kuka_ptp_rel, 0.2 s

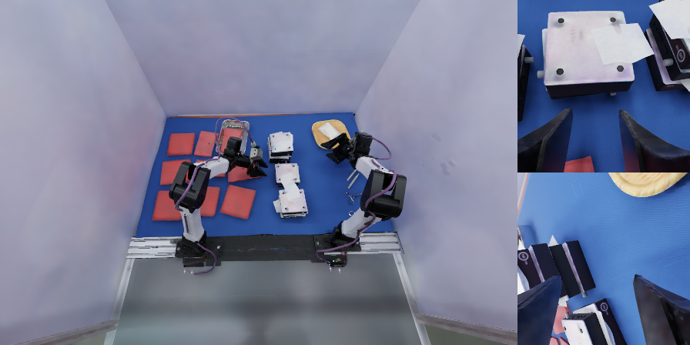R joints -15 96 56 1 -29 46, 435 -313 111, 77 30 -56, -36 -53 -77, 65. L joints -23 111 65 4 67 37, 334 -1 100, -10 -96 -27, -99 9 6, 43. Camera -140 45 955, 47 -1 -88, -4 -100 0

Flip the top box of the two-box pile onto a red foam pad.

R: PTP_REL {A1 1.16, A2 -2.07, A3 -5.09, A4 3.19, A5 -3.33, A6 -1.14}
R: GRIP(66.2)
L: PTP_REL {A1 -0.54, A2 1.85, A3 0.45, A4 2.41, A5 -0.39, A6 -1.06}
L: GRIP(42.1)
